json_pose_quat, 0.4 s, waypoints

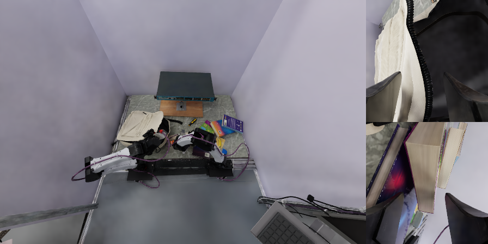R 209 -153 57, 71 -60 -36, 28 -22 93, 56. L 195 214 187, 93 -6 -37, -31 -68 -66, 56. Camera -180 12 975, 51 -3 -86, -2 -100 3
{"right": {"position": [0.209, -0.153, 0.057], "rotation": [0.515, 0.746, 0.352, 0.233], "gripper": 0.056}, "left": {"position": [0.195, 0.214, 0.187], "rotation": [0.198, -0.753, 0.345, -0.525], "gripper": 0.056}}

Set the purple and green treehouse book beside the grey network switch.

{"right": {"position": [0.240, -0.178, 0.056], "rotation": [0.511, 0.750, 0.353, 0.229]}, "left": {"rotation": [0.199, -0.752, 0.344, -0.525], "gripper": 0.055}}
